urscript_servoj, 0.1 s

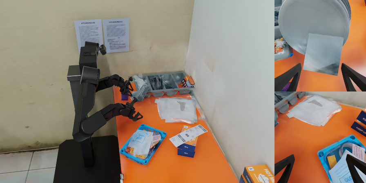R joints 17 65 22 -135 -49 -24 26, 301 -250 189, 74 35 -57, 42 -91 0, 99. L joints -13 2 -30 129 -14 10 -71, 295 50 159, 71 -18 -68, -24 -97 0, 74. Camera 120 -1542 1262, 11 82 -56, 99 -14 0
servoj([0.3051, 1.1412, 0.3772, -2.3538, -0.8480, -0.4192, 0.4504]) # right
rq_move(3) # right
servoj([-0.2314, 0.0268, -0.5322, 2.2525, -0.2482, 0.1763, -1.2418]) # left
rq_move(68) # left

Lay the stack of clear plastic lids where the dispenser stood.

rq_move(0) # right
servoj([-0.2261, 0.0409, -0.5545, 2.1533, -0.2510, 0.1933, -1.2931]) # left
rq_move(83) # left
